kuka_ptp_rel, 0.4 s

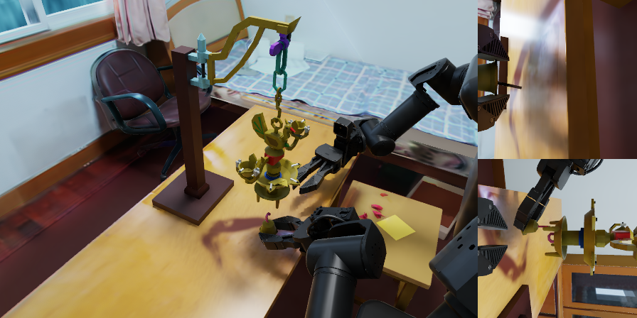R joints -61 -63 114 -84 -68 -48 40, 414 -130 83, 20 97 -16, 98 -21 0, 21. L joints -31 40 -69 -128 -107 -16 -77, 417 38 51, 83 -14 -54, 12 99 -7, 46. Camera 149 592 760, 43 -66 -61, -84 -55 0

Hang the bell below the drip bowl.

L: PTP_REL {A1 -2.96, A2 -3.10, A3 -0.93, A4 1.86, A5 -0.63, A6 -3.16, A7 -1.05}
L: GRIP(0.0)
